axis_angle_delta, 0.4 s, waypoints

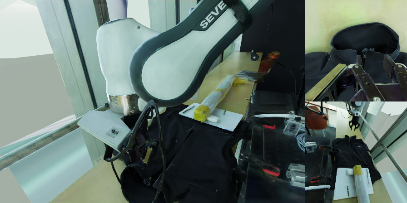R 573 400 148, 0 0 -100, 100 -1 0, 41. Camera 339 608 474, 57 -71 -42, -80 -60 -8

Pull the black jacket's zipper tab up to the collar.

done
